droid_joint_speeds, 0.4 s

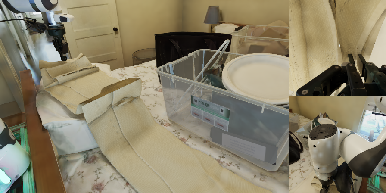R joints 4 9 50 -128 -7 132 47, 313 433 255, -1 0 -100, -21 98 0, 12. Camera 185 -547 539, 45 74 -51, 84 -54 -4

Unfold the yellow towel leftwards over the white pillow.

[0.28, 0.36, -0.10, 0.29, -0.32, -0.05, 0.34, 1.00]
